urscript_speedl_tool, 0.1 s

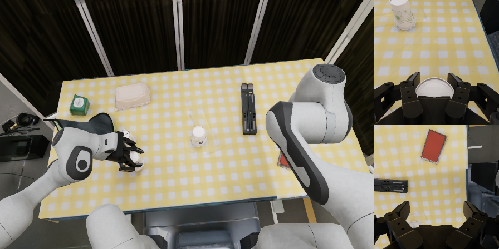R 301 808 388, -1 100 2, -1 2 -100, 85. L -218 1022 392, 68 73 5, 7 1 -100, 47. Camera 1121, -2 88 47, 100 2 0

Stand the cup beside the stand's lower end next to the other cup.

speedl(in_tool([0.000, 0.000, 0.000, 0.00, 0.00, 0.00]), a=5) # right
rq_move(0) # right
speedl(in_tool([-0.005, 0.002, 0.006, 0.00, 0.00, 0.00]), a=5) # left
rq_move(114) # left
